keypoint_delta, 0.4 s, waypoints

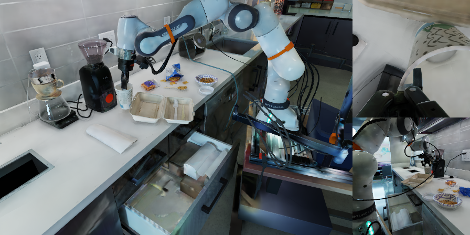R -259 503 999, -18 98 -1, 12 2 -99, 49. Camera 630, 0 56 83, 100 0 0

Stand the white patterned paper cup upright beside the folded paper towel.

R497499499506501496505500505
